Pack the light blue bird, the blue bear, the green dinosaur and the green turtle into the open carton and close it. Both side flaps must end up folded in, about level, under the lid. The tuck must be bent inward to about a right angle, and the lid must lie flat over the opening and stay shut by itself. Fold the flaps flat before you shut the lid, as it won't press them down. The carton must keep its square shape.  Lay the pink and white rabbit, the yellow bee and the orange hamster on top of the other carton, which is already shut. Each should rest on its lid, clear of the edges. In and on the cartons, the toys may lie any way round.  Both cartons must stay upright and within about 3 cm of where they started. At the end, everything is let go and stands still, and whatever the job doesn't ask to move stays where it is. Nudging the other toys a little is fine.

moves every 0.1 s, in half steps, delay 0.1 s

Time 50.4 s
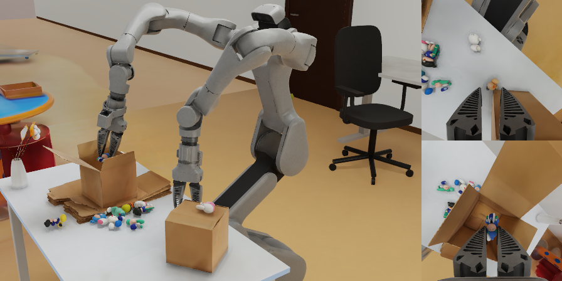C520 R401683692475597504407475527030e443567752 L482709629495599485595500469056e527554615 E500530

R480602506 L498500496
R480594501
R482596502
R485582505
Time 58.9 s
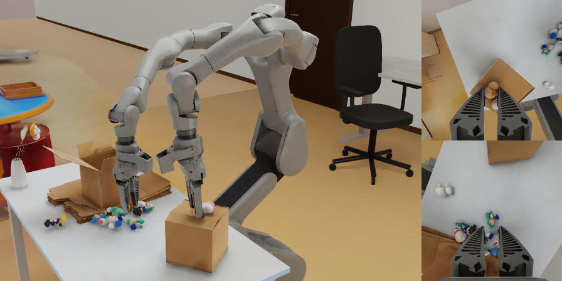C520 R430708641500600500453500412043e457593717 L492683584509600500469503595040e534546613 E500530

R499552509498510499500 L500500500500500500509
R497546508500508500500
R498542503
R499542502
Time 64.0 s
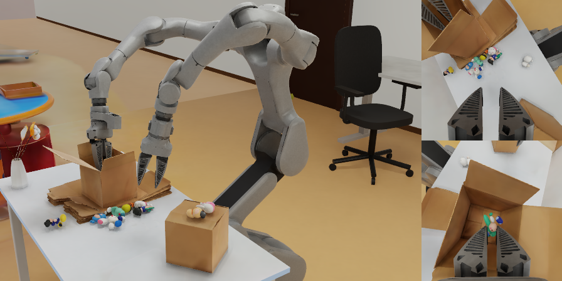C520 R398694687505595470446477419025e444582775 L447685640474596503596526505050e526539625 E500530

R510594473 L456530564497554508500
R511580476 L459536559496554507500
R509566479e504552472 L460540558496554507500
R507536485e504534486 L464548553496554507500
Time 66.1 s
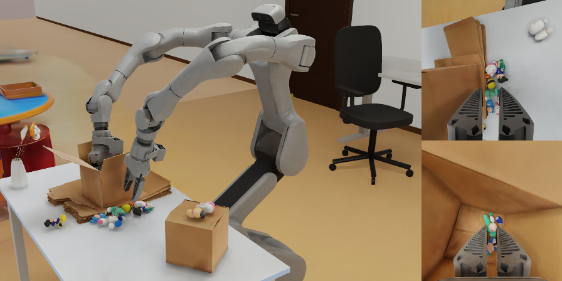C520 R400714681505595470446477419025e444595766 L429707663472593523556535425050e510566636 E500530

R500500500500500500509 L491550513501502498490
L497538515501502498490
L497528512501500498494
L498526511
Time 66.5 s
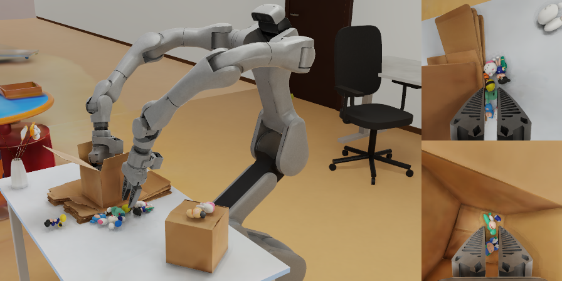C520 R400714681505595470446477419037e444595766 L425716664472593523557535425035e508575639 E500530

L498526511
L498526511
L498524511
L497524512
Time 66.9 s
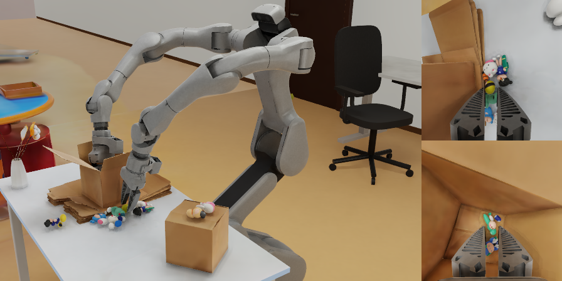C520 R400714681505595470446477419037e444595766 L424720665472593523557535426035e507580642 E500530

L499516509
L505506508
L504500505
hold
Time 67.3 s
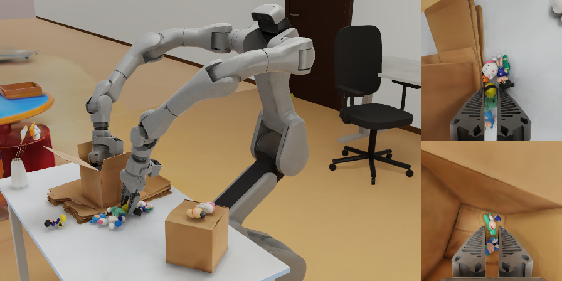C520 R400714681505595470446478419037e444595766 L424723666473593523557535426035e507584643 E500530

hold
hold
L500498500500502500495
L500498500500502500495
L499498502500500500490
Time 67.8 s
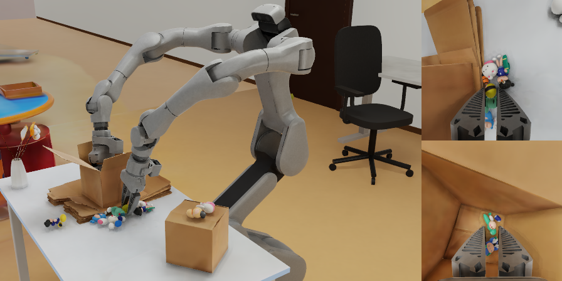C520 R400714681505595470446478419037e444595766 L424723666473594523557535425032e507584643 E500530

L499500502500500500490
L499500502500500500490
L498498499500500500495
L500500500500500500495
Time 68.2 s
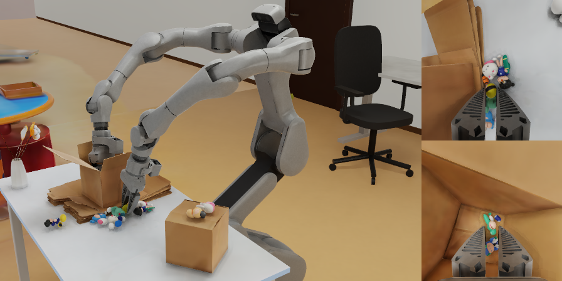C520 R400714681505595470446478419037e444595766 L424723666473594523556535425029e507584644 E500530

L500500500500500500495
L500500500500500500505
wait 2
R498470511 L507466497
R496438521 L511430490
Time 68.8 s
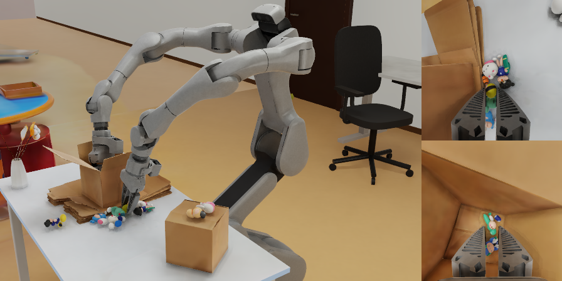C520 R400713681505595470446478419037e444594767 L424722667473594523556534425029e507581642 E500530

R488400530 L524404456499496502500
R484378535 L541400429499492502500
R484366525498504506500 L555412407499488502500
R486364515498506511500e516446560 L562422400501488503500e571414413
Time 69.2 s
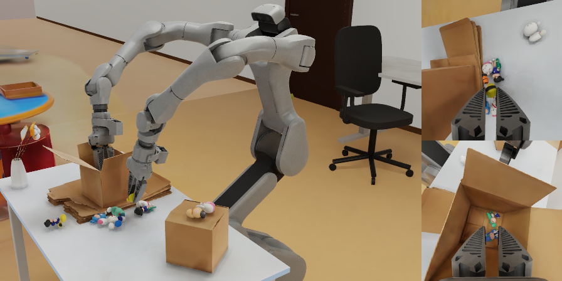C520 R400694687506595471446478419037e444584776 L433707659474594522558534426029e512564632 E500530

R499364494500510514500e517452551 L566430398501488503500e581428412
R511368483502512516500 L569432394501488503500
R541396455502512516500 L571434394499488502500
R561418428501512517500 L569430401501490503500
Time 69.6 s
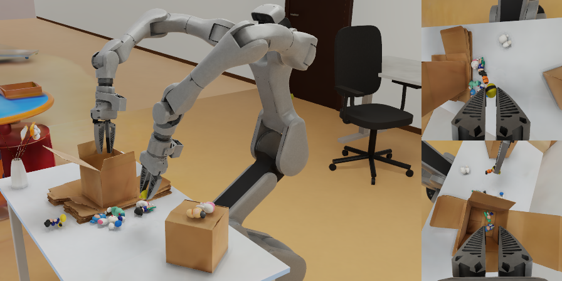C520 R402670686495596472442475422037e447574783 L448695639472594520563534430029e527550617 E500530

R583450413502510516500 L568428406501490503500
R588468409502508516500 L568430406501490503500
R591500411504510517500e479496396 L568430406501490503500e614470452
R590526416506512516500e482520369 L571430405501490503500e621482452
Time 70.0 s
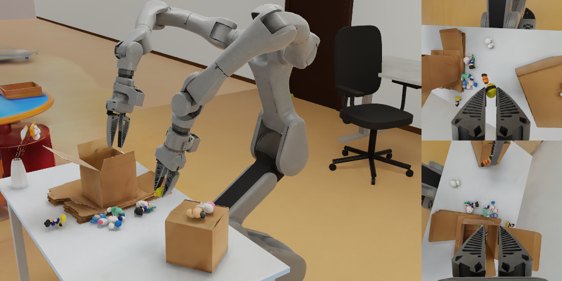C520 R416659668481594473439467428037e445567772 L463682620471594518568533434029e545540609 E500530

R571590453508512513500 L574434405501488503500
R545626479507510514500 L574436405501490503500
R523644505508510513500 L558462418501490503500e597518472
R511644517508510510500 L547492428501490503500e583540468
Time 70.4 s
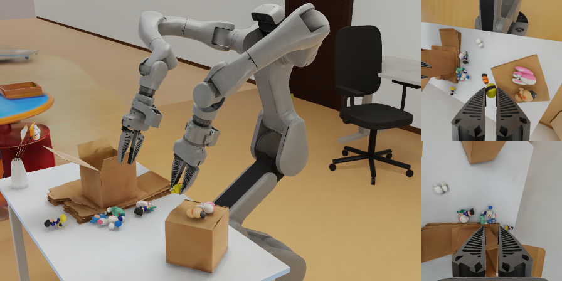C520 R425670658468592477438462432037e442574753 L477672603470594517571534439029e564537603 E500530

R500640519506510509500 L531532463503492502500
R498634518503508509500 L514556490
R502606516503506507500 L502558501
R506578513504506505500e516548479 L503556499e498540484
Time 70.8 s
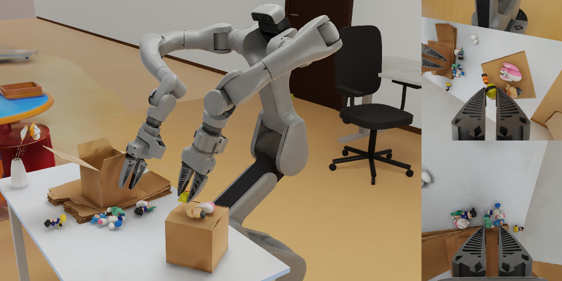C520 R424698661459589482437458435037e445596745 L483676594468593515573535442029e573544598 E500530

R502538504e508518484 L501534498e503530488
R504516505 L510522499
R501506503 L505508496
R501504503 L502504497
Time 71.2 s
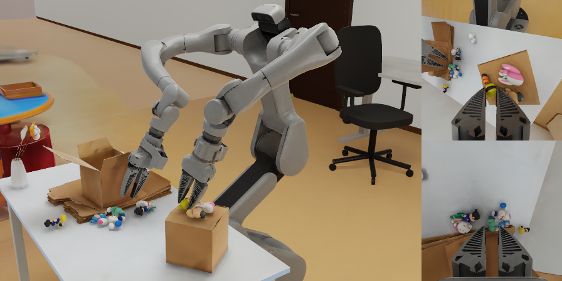C520 R425705662457589484436458436037e447601742 L483682595468593516573535442029e573548596 E500530

L502504497
L502504497
L501504498
hold
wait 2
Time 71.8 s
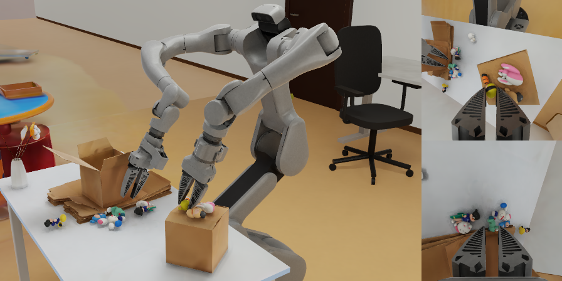C520 R425705662457589484436458436037e447601742 L483682594468593516574535442029e573549596 E500530

hold
R489522498501502498507 L500500500500500500514
R479546496501504498507 L500500500500500500513
R485544490 L500500500500500500509
R492532490499502497500
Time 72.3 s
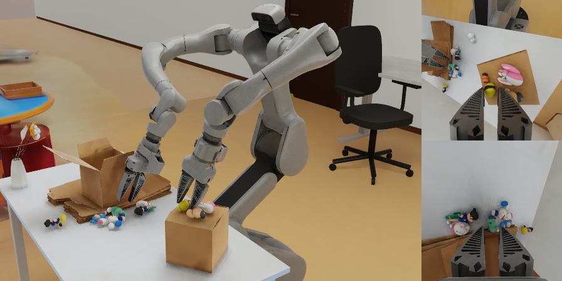C520 R422710662457589486435458437043e448603741 L483682594468593516574535442040e573549596 E500530

R494524491
R493524493e501494487
R494524494e501492487 Le509510497
R488514482 Le509510497
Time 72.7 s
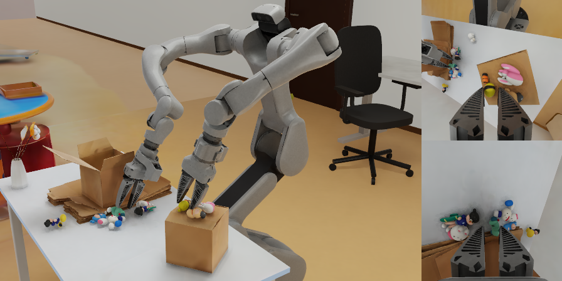C520 R420716662458590487434459437043e449605740 L483682594468593516574535442040e573549596 E500530

R488514485 L505502503
R492520490 L503500502
R500514493
R503506495
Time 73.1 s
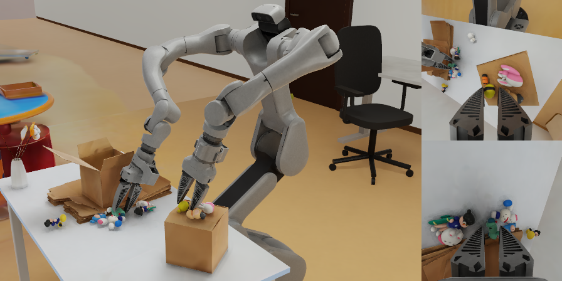C520 R417719660457589486434459438043e449605739 L483682594468593515574535442040e574550596 E500530

R503500495
R503500495
R503500495
R503500495
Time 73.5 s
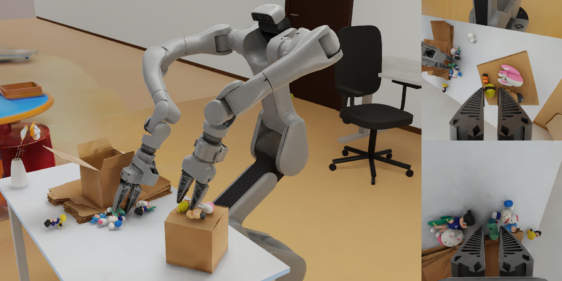C520 R417720660457589486434459438043e450605739 L483682594468593515574535442040e574550595 E500530

R502500497
hold
hold
R501500498500500500495
R500500500500500500495
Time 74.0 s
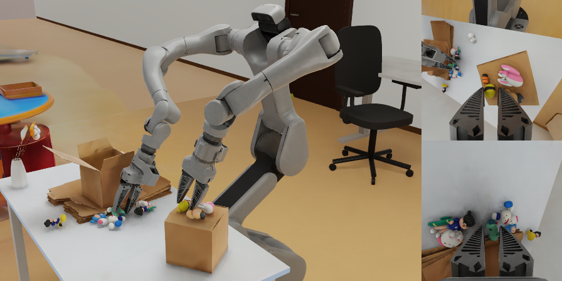C520 R418720660457589486434459437042e450605739 L483682594468593515574535442040e574550595 E500530

R500500500500500500490
R500500500500500500490
R500500500500500500490
R500500500500500500490
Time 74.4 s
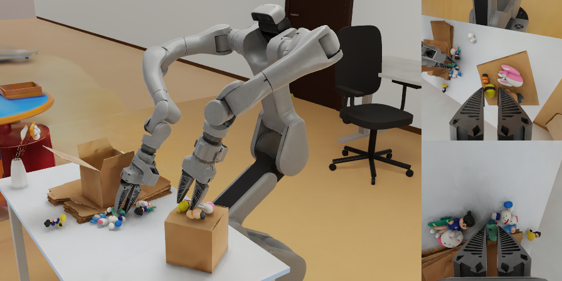C520 R418720660457589486434459437030e450605738 L483682594468593515574535442040e574550595 E500530

R500500500500500500490
R500500500500500500490
R502500501500500500490
R502500501500500500495
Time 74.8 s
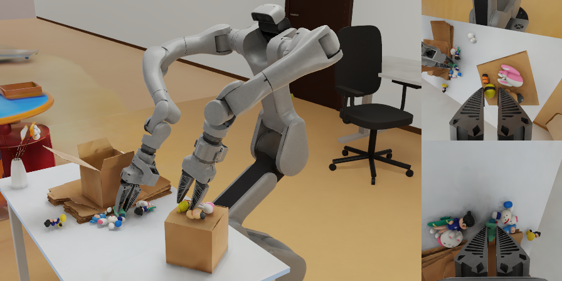C520 R418720660457589486434459437022e450605739 L483682594468593515574535442040e574550595 E500530

R500500500500500500495
R500500500500500500495
R500500500500500500505
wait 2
R508466503 L509468497500494500500
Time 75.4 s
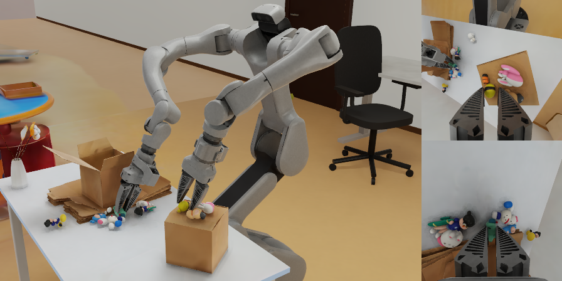C520 R418720660457589486434459437022e449605739 L483682594468593515574535442040e575550596 E500530

R516432505 L522438493503488499500
R513388499501500498500 L512432496509468501500
R509368497502500494500 L507448497511452502500
R503354485501500491500 L499466497511446502500
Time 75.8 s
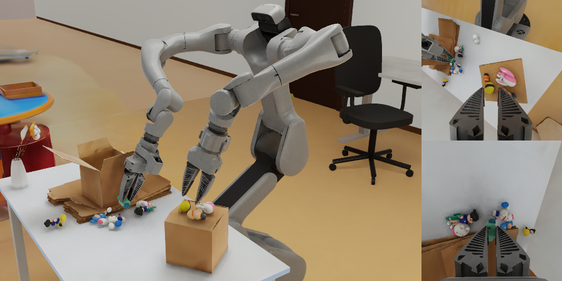C520 R423707661460591487433462436022e447596739 L488674593468594514582535455040e583549596 E500530

R499352483502500489500 L494474498513446501500
R502350475502500489500e500364493 L496482500513444501500
R504350476502498489500e509366494 L500486500513444501500e548534503
R499346473501498491500 L499484502513444501500
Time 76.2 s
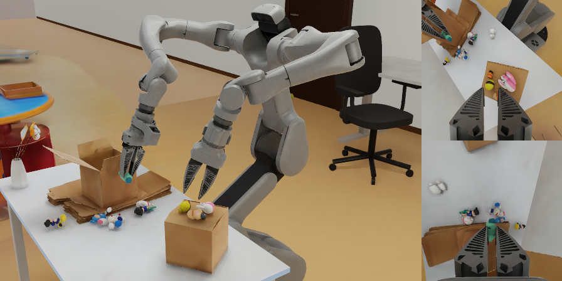C520 R425684660469594490430470436022e445577739 L488671593465593509592536487040e593552597 E500530

R500350478502498489500 L501486503514444500500
R481374514504500483500 L502488504516444498500
R459392545504498479500 L503488502514444497500
R438452577503500481500 L503488499513444499500
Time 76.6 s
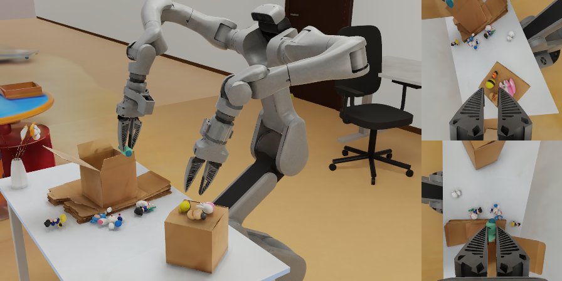C520 R425656661482598494427483433022e447556743 L488668593463593503588534532040e599556597 E500530

R428502592503500485500 L510496499511446498500e491490499
R431538603504500486500 L512498500512446496500
R431544598503500485500 L513500502512446496500
R442568589504500483500 L519504500513446494500
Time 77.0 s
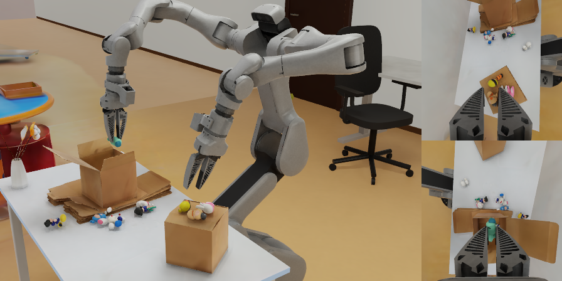C520 R412658680493600498427494432022e445556757 L488665593462593497569530566040e597553597 E500530

R449588582504500483500 L521506501513446494500
R471612553505500484500 L520506499512446493500
R487628527506500483500 L521508497513446492500e462474499
R502626511506498487500 L521508497512450493500e465472503
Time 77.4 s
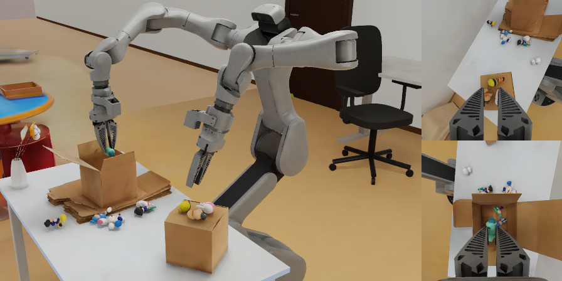C520 R403676693505600500426503433022e443568762 L489664594466594493539521590040e592550597 E500530

R508616505504498491500 L513496492508452495500
R512604500 L505488489505466496500
R511600502 L501492491504480498500
R511582502 L502498497501490498500
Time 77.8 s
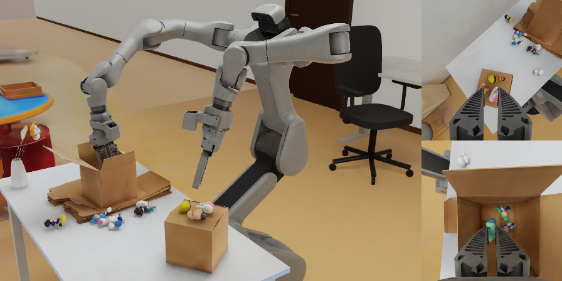C520 R404698694510599502427509432022e442582756 L492664594471595490513514598040e587546597 E500530

R511568502
R506536499 Le496482507
R501512498 Le497482508
R498500496 L493490500
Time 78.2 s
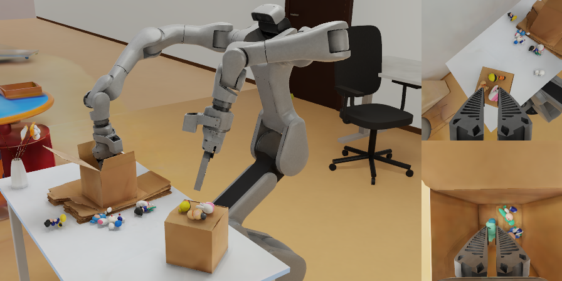C520 R406709694511599503427510432022e443588755 L492664593472595490510513599040e586545598 E500530

hold
L506504502
L506504502
hold
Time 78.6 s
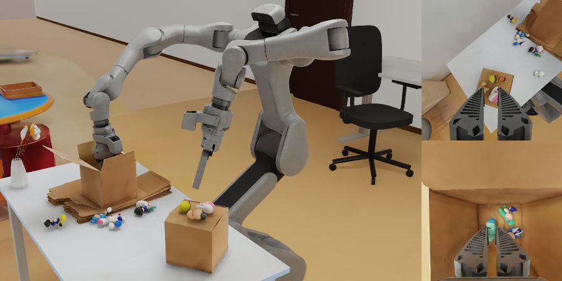C520 R405709694510599503427509432022e443588755 L492664593472595490510513599040e586544598 E500530

hold
hold
hold
hold
